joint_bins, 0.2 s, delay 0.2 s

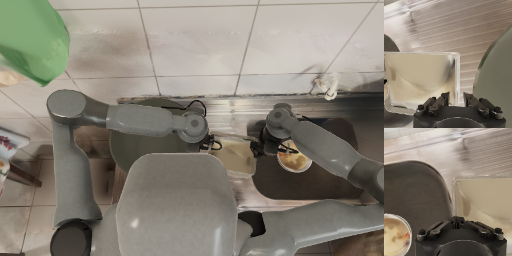R joints 94 24 -145 118 -9 40 -57, 319 -337 226, -6 3 -100, 20 98 2, 4. L joints 144 79 -109 -106 8 -5 67, 354 -132 268, 10 -23 -97, 19 96 -21, 28. Camera -14 -49 1293, 40 -2 -92, -2 -100 2

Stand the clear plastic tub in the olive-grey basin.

128 128 128 128 128 128 128 0 130 129 130 129 130 130 127 78
